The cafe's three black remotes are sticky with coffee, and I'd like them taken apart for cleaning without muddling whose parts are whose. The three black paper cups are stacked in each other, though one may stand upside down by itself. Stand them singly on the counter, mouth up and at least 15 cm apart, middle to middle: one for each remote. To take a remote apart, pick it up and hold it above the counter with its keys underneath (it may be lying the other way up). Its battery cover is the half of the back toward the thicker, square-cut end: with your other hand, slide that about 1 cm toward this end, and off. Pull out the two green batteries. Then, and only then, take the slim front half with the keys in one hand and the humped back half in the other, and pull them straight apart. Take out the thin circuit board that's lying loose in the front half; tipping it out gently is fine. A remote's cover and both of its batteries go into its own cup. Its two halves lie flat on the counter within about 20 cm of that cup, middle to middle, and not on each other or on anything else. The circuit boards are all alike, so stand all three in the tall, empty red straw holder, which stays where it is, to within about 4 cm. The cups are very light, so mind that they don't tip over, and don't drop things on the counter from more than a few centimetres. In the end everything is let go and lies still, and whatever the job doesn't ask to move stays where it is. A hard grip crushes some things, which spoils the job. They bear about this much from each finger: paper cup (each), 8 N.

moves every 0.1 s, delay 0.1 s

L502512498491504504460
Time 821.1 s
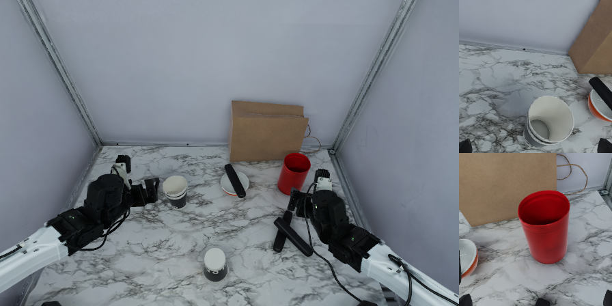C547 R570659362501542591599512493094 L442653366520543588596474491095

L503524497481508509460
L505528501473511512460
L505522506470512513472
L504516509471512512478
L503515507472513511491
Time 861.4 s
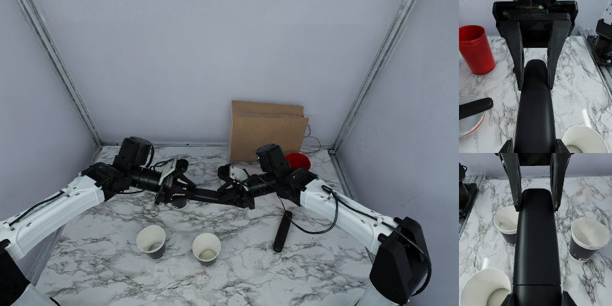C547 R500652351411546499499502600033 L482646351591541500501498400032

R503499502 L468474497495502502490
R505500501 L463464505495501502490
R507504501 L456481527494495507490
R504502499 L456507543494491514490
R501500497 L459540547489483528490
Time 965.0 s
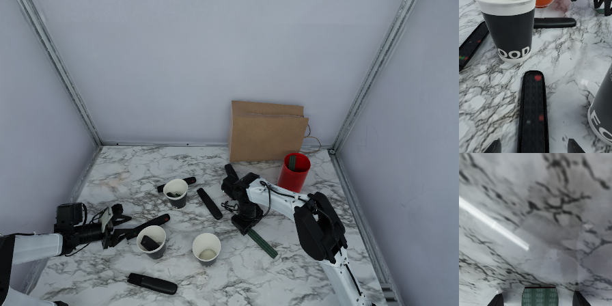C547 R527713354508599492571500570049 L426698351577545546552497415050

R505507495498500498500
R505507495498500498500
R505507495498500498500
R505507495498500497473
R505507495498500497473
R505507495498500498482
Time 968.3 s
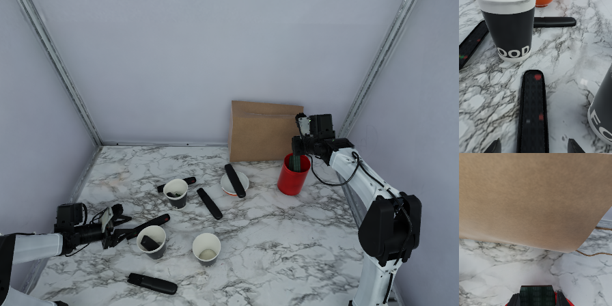C547 R572665416487566574598497520026 L426698351577545546552497415050

R503485502520502507500
R503487504518502506500
R503482506516503506500
R503476508516503505500
R503472508515503505500
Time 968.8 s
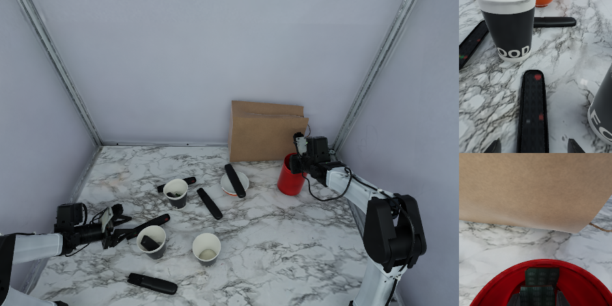C547 R573678413486563577598498519026 L426698351577545546552497415050

R503476506512502504500
R503477504509502504500
R503478504507502503500
R504478503506502503500
R504479503506502503500
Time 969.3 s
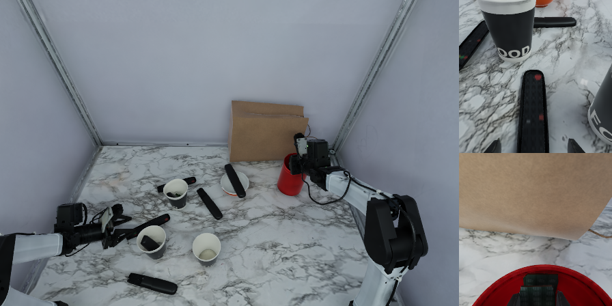C547 R573678413486559579598498519026 L426698351577545546552497415050

R504478503506502503500
R504478503506502503500
R504479503506502503500
R503479504506502503500
R503480504506502502500
R502483505505501502500
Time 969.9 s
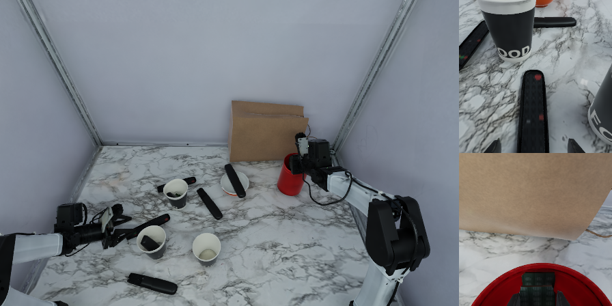C547 R573675413486557581598499518026 L426698351577545546552497415050

R501489504504500501500
R500495503
R499499502
hold
hold
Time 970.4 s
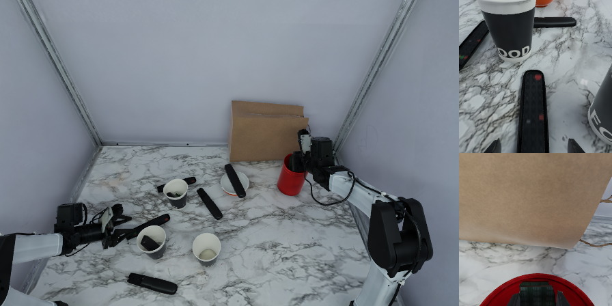C547 R574672414486554583599500517026 L426698351577545546552497415050

hold
hold
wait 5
R499502500499500500516
R500502500499500500516
R499502500499500500512
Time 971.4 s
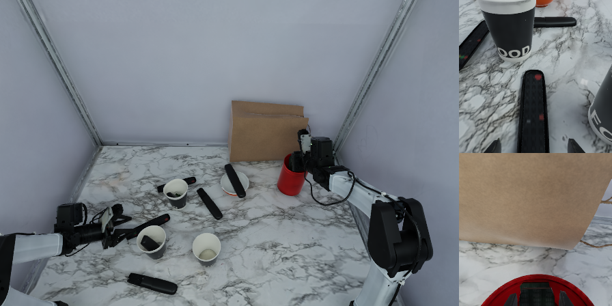C547 R574672414485554583598500517040 L426698351577545546552497415050

R499502500
hold
hold
R501491492497500499500
R503481484494501499500
R491465473495499500500
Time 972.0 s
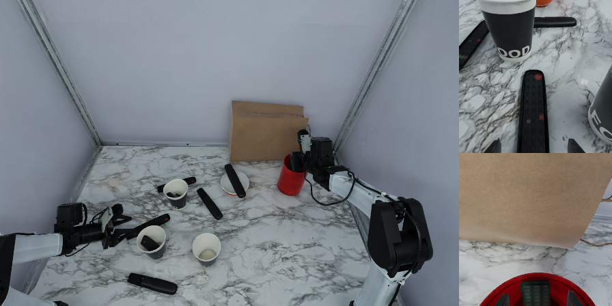C547 R574673413486557581598500517041 L426698351577545546552497415050

R478448464499498501500
R456457459502496502515
R442477458503495503515
R437510459499496503509
R441539459495497502500
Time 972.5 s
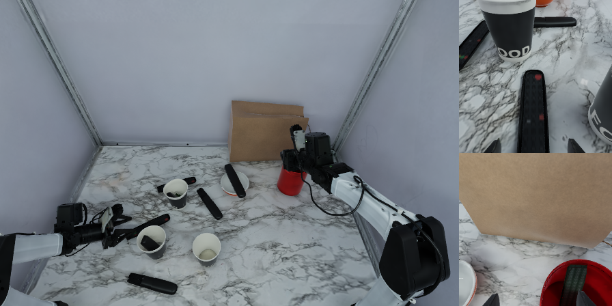C547 R555659399475554580596503528055 L426698351577545546552497415050

R445548463494498501500
R446544466496498501500
R449539471497498502500
R453542475497498501500
R465543480495499499500
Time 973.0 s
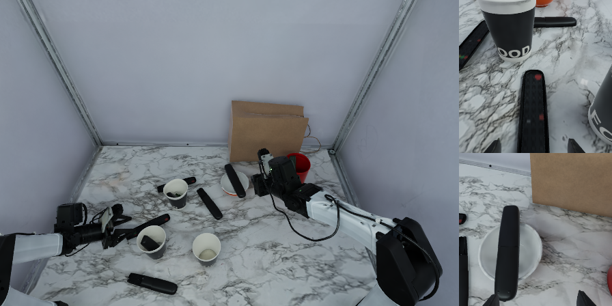C547 R530673383466559573592506538055 L426698351577545546552497415050

R475541483495500498500
R490528490497502498500
R500518496499503499500
R505513500499504499500
R506512501500504498500
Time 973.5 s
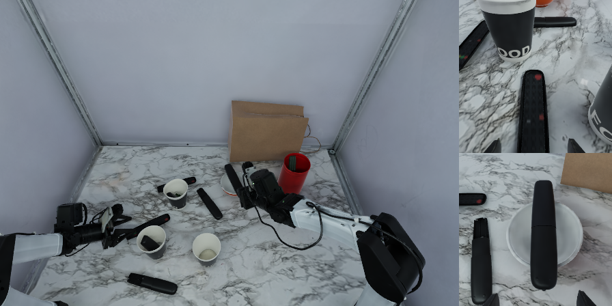C547 R523680378464562570591507541055 L426698351577545546552497415050

R507512501499504498500
R507512501499503498500
R505512500499503498500
R504510500
R503506500
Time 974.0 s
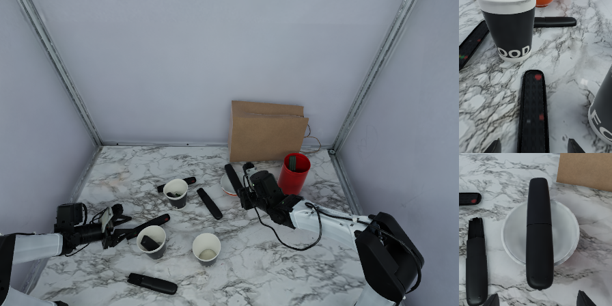C547 R524684378467563570592506538055 L426698351577545546552497415050

hold
hold
R499498500
R499498499
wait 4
R494504510500499499500
R488509522501498499500
R482518535501498498500
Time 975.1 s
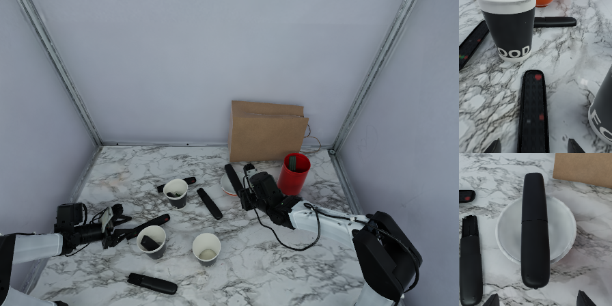C547 R523687380468564570593505537055 L426698351577545546552497415050

R478520545502498498500
R481515544503498499500
R485508539504498499500
R489501531504498500500
R491498527504498501500
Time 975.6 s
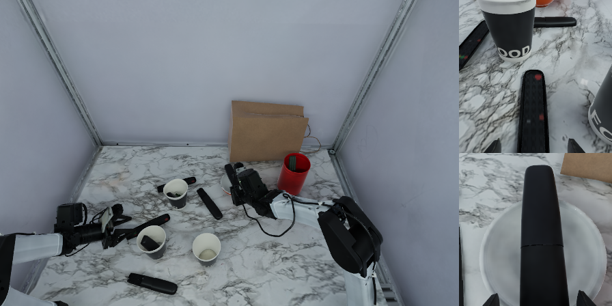C547 R517697392471566569593503537055 L426698351577545546552497415050

R494495520503498501500
R496494514503498501500
R498492511502498501500
R498491510502498501500
R498491510502498501500
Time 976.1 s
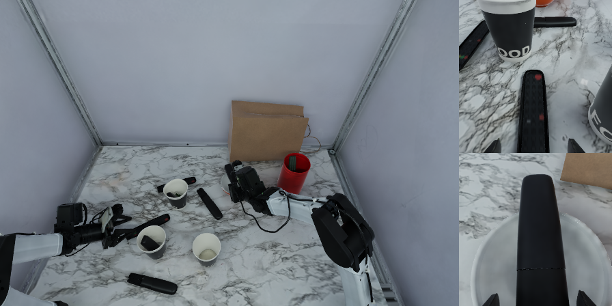C547 R516697394470565570593503537055 L426698351577545546552497415050

R498491510502498500500
R498493508
R500498504
R501504500
R501505498
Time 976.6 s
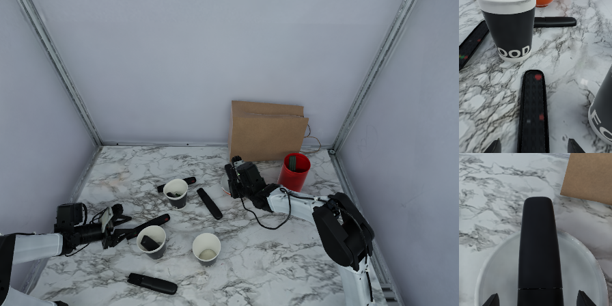C547 R516694397469563571592503538055 L426698351577545546552497415050

R500504498
R500502498
hold
hold
hold
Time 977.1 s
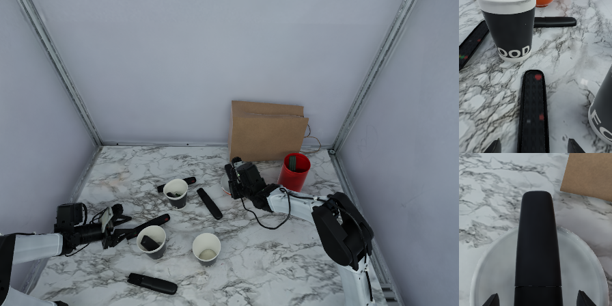C547 R516695396469564570592502538055 L426698351577545546552497415050

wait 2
R499499500
hold
R499500500501500501460
R499500500501500501460
R499500500501500501460
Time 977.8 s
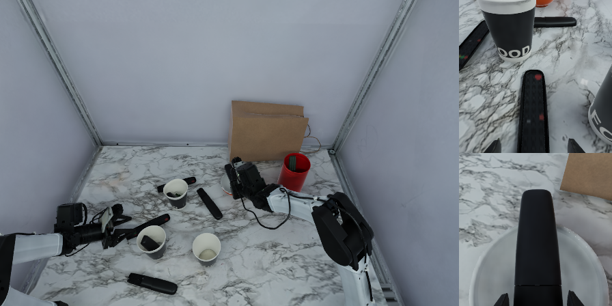C547 R516696396469564570592502538032 L426698351577545546552497415050

R499500500501500501468
R499500500501500501468
R499500500501500501468
hold
hold
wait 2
